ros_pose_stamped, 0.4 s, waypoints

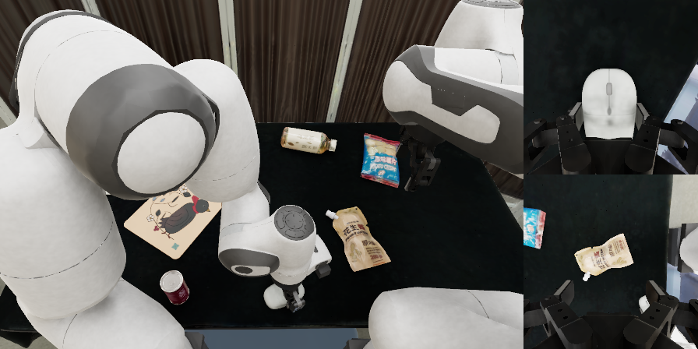R 320 -258 313, -3 1 -100, -100 4 3, 85. L 166 -23 21, 0 0 -100, -90 -43 0, 57. Camera -123 20 825, 64 3 -77, 4 -100 0
right_pose: {position: {x: 0.3196, y: -0.2583, z: 0.3132}, orientation: {x: 0.694, y: -0.720, z: -0.015, w: 0.009}}
right_gripper: {position: 0.0850}
left_pose: {position: {x: 0.1662, y: -0.0229, z: 0.0211}, orientation: {x: 0.844, y: -0.536, z: 0.001, w: 0.002}}
left_gripper: {position: 0.0575}

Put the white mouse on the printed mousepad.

left_pose: {position: {x: 0.1642, y: -0.0230, z: 0.0311}, orientation: {x: 0.841, y: -0.542, z: -0.001, w: 0.002}}
left_gripper: {position: 0.0176}
